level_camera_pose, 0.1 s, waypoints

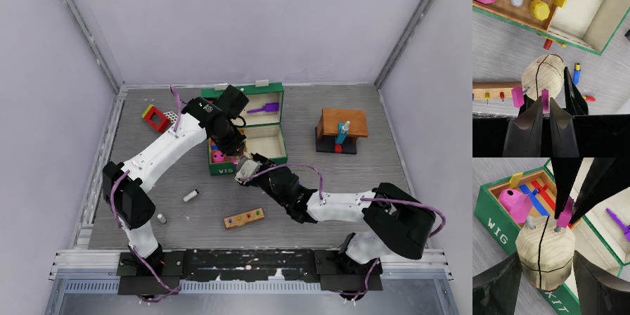R 18 801 443, -65 18 74, 57 -54 63, 51. L -11 741 448, 19 93 31, 80 -33 50, 6. Camera 955, -2 87 50, 100 2 0
R504700361435518574557446563051 L497685362519593531580467550006

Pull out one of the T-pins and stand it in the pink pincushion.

R505700361437519575557446561011 L494678362519593531580467549000
